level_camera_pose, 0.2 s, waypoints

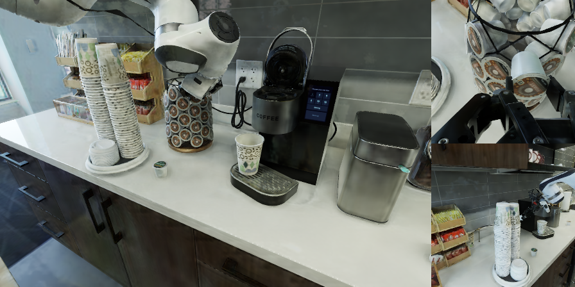R -70 215 754, -26 62 74, 94 1 33, 43. Camera 460, -1 47 88, 100 2 0
R483554439474562574594501533043

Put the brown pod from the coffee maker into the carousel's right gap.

R482553441473561574594500534003
